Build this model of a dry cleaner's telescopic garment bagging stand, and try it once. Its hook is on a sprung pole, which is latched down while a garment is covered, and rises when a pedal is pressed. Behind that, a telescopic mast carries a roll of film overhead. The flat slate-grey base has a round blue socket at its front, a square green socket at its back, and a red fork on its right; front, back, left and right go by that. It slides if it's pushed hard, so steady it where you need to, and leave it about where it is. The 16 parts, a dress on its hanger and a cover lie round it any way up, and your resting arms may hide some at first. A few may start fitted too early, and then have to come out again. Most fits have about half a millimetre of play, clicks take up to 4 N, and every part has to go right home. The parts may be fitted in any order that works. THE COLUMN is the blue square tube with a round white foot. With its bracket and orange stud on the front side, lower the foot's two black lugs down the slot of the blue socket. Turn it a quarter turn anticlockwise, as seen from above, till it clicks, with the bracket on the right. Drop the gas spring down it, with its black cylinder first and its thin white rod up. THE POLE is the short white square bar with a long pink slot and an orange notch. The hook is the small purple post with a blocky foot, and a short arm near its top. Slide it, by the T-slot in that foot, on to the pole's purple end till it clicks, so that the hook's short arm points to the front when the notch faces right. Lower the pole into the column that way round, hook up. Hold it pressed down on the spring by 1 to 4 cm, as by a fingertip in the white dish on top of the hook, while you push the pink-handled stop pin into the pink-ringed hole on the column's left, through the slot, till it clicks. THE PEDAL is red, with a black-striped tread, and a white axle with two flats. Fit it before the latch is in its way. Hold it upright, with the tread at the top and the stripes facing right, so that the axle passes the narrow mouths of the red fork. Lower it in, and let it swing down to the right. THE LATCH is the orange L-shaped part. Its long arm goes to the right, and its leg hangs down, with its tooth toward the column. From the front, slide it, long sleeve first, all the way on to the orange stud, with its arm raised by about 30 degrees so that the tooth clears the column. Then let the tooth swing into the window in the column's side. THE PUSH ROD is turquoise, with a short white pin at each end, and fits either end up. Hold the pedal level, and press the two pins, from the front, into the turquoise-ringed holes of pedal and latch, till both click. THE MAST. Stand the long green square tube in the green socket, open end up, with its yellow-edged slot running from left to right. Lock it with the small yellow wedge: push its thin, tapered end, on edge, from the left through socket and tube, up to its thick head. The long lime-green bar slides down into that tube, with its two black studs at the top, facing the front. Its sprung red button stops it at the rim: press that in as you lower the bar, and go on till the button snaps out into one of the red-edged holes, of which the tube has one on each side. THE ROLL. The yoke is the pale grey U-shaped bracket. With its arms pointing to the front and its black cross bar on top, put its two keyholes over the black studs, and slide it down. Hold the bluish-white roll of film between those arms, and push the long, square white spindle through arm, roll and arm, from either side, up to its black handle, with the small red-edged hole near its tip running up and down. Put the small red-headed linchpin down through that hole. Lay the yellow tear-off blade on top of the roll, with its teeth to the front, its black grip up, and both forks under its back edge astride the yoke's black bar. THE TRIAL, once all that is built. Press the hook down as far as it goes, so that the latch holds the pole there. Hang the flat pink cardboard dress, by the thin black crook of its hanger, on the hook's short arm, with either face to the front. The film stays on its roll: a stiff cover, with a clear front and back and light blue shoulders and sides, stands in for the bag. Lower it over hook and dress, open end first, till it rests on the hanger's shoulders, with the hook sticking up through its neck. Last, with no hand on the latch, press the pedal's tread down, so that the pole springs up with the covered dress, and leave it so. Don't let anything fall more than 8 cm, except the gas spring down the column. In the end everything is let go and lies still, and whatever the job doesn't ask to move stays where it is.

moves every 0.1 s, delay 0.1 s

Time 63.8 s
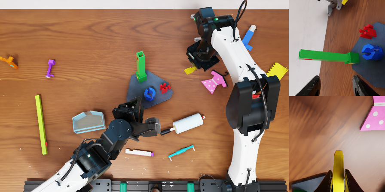C570 R544705349492600497557502418012 L495681308540541582515585450035

R472489465493503508490 L503480494504510504500
R472488465493503508490 L502480494504511504500
R472489462492504509490 L501482493502511506500
R468488456490504510490 L501480491502513507500
R473489464492503508490 L503480493504511504500
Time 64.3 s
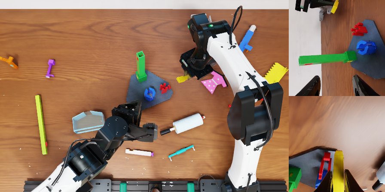C570 R535701338483598491554501416012 L494679305545548576498585448035

R472488464492504508490 L503480493504511504500
R472489460491504508490 L501483491503511506500
R468487455490504509490 L501481491502512507500
R474489463492503508490 L501481494503510504500
R474489463491504508490 L502481494504510504500
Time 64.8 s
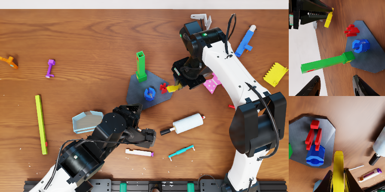C570 R526696326474595485551501414012 L494676301548555569481583448035

R474489461490504509490 L501483491503511506500
R469488456490504510490 L500482490502512507500
R474489464491503508490 L501482493503510504500
R474489464491504508490 L502483493503511504500
R475490464491504508490 L501486491502512506500
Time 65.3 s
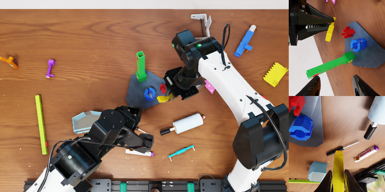C570 R517691315464591479548499413012 L494673298550560562465580451035

R475490461490504508490 L501485492502512506500
R479491467492503507490 L501485494502510504500
R482493471492503506490 L502487492502512507500
R485495474492503505490 L502487489501513509500
R486496476493502504490 L503486490502513508500
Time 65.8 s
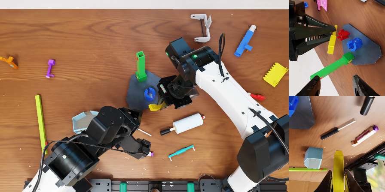C570 R510687306457587475546497411012 L493670294549567555450574455035

R491498481494501503490 L506490494502512506500
R494499484495501502490 L509496496502512505500
R497501487495501501490 L508499497501510504500
R497501487496500501490 L508500498501507502500
R497501488496500501490 L508499499501505500500
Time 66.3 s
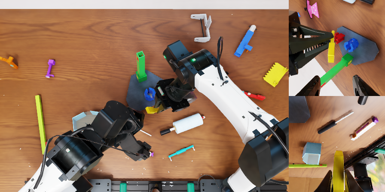C570 R508686303454585474544496410012 L494671293547573549436567461035

R497501488496499501490 L508498500501503498500
R497500490497500501490 L507497502501502497500
R498500494 L505496501502502497500
R500500496 L504496500501502497500
L503497499501502497500
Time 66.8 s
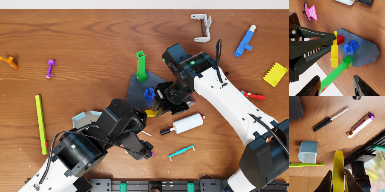C570 R507686301454584471544494410012 L496672294547574548434566463035

L503497499501502497500
L503497499501502498500
L502497498
L502498498
L501498499
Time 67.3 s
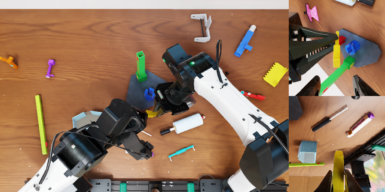C570 R507686300454584471544493410012 L496671294548574548434566464035

hold
hold
hold
hold
hold
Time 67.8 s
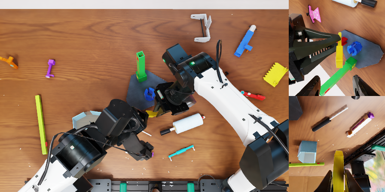C570 R507686300453584471544493410012 L497671293550573547435567465035

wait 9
L501503501
L503504502499500501500
L506509505498500502500
L508514507497500503500
L509516508498500503500
L508517507498500503500
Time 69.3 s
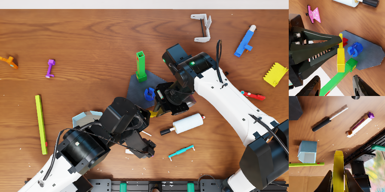C570 R507686300453584471544493410012 L499673296549573547434567464035

L505512504498500503500
L504512503498499503500
L505510504
L505511504
L502510503
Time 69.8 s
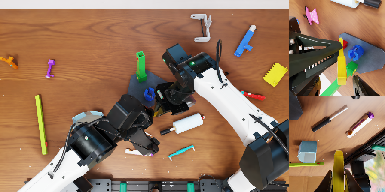C570 R507686300453584471544493410012 L501676298549574546434566464035

L502510503
L503509504
L503510503
L502509502
L501508502
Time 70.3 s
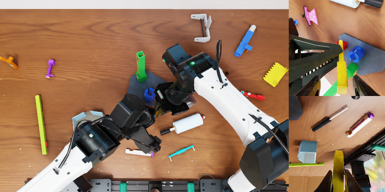C570 R507686300453584471544493410012 L502678298548574546433565464035

L501507502
L500506501
L500505501
L500505501
L500505501
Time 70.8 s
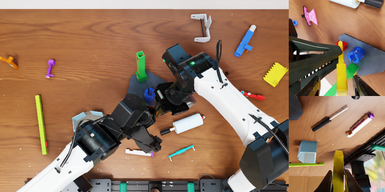C570 R507686300453584471544493410012 L502679299548575546433565464035

L500504500
L500502500
hold
hold
L500500500500500500466
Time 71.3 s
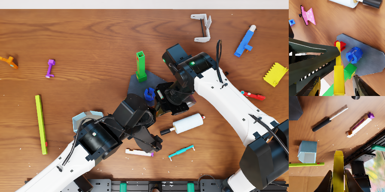C570 R507686300454584471544494410012 L502680299547575546433564463035

L500500500500501500466
L500500500500501500488
L501500500500501499491
L501500500500501499491
L501499500500501499491
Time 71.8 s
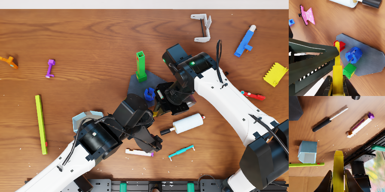C570 R507686300454584471544494410012 L502680299547576546433564463010

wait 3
L501499498
L501499498
L501499498
L501499499
L501499498
L501499499
L501499499
L501499498
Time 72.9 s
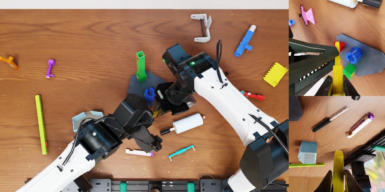C570 R507686300454584471544493410012 L502680299547575546433564463010

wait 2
R499500500500499500514
R499500500500499500512
R499500500500499500509
L497500503501498501491
L497500503501497501491
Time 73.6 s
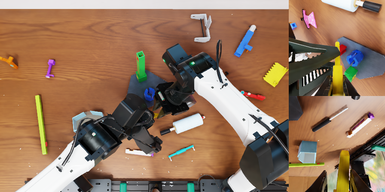C570 R507686300454584471544494410023 L503680298549575544433565464010

L498500503501498501491
L498500503501498501491
L497500503501497501491
L497500503501498501491
R499500502 L498500503
R499500502 L499500502
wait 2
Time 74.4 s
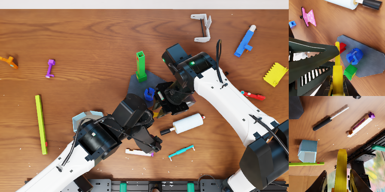C570 R507686300453584472545494411023 L503680299548575545433565464010

hold
hold
hold
hold
hold
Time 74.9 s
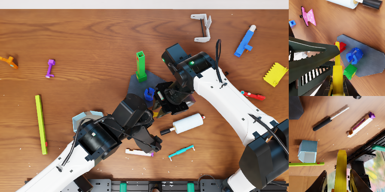C570 R507686300454584471545494411023 L502680299548575545433565463010

hold
R503497502
R505494503 L500500500
R509487505
R512482507
R515479510
R517479513
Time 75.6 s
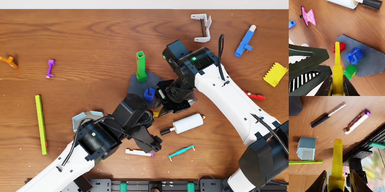C570 R509680301454584470546493411023 L502680299548575545433565463010

R514484511
R511489509
R508496506 L498501502499499498491
R507499505 L496502505497497497491
R506501503 L491505510492495492491
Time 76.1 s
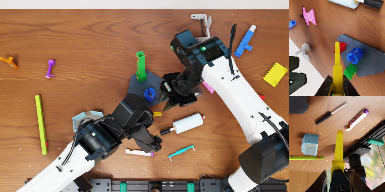C570 R511675303454584471546495411023 L502680299548575546434565463010

R506501503 L488509513488493489491
R506500503 L486513514484492485491
R506500503 L488517512482492483491
R505500502 L489518511481493482491
R502500501 L490518510480493481491
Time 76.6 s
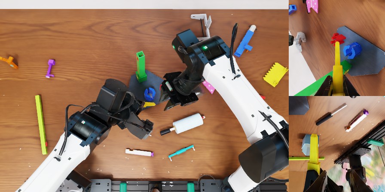C570 R512675304454584471546494411023 L495682308553572544451569447010

R501501500 L490518510480493480491
L490518510480493479491
L490519510480493479491
L490519510480493479491
L490520510480493479491
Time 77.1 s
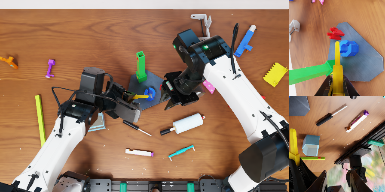C570 R512676304454584471545494411023 L488689317564567539477564427010

L490520510480492478491
L490521510480492478491
L490522510480492478491
L490523510480492478491
L489523509480492478491
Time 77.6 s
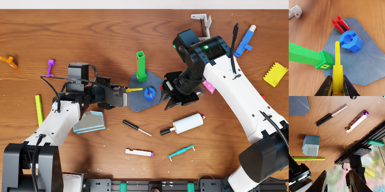C570 R512676304454584471545494411023 L481699326574556536505549413010

L489523509480492479491
L490522509481492479491
L490519511482492480491
L490517511483492480491
L490516513484492481491
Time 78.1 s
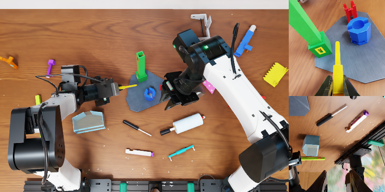C570 R512676304454584471545494411023 L476709331581547536524528407010

L491514514485493482491
L494508511489495486491
L496505511491496488491
L497504512493497489491
L496506512493497490491
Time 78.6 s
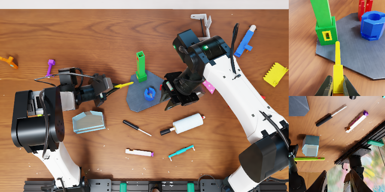C570 R513676304454584471545494411023 L473716335584539538536510407010

L497503508494498492491
L501499507496499494491
L504498507498500495491
L507499507499501496491
L508500506498501496491
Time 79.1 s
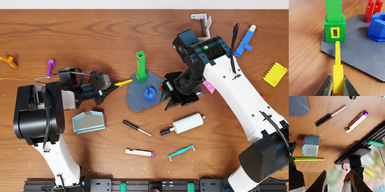C570 R513676304454584471545494411023 L472718338585536539541503409010

L510500506498501497491
L510499505499502497491
L508499504
L505500504
L503499504
